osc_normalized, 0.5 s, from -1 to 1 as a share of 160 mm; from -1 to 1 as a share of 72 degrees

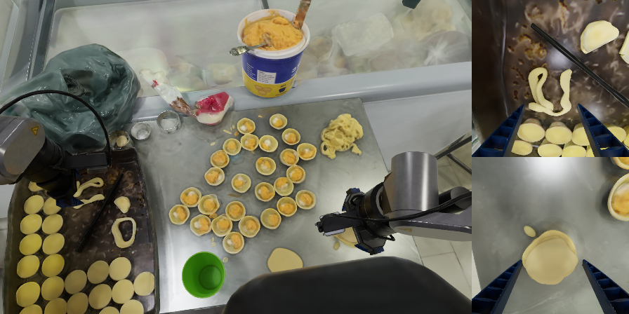R 241 -272 40, 1 -1 -100, 100 7 1, 83. L 431 398 47, 0 0 -100, -98 -18 0, 74. Camera 143 28 755, 41 -6 -91, -14 -99 0

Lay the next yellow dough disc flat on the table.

[0.008, 0.001, -0.007, 0.005, 0.002, 0.001, -0.34, 0.000, 0.000, 0.000, 0.000, 0.000, 0.000, -0.49]
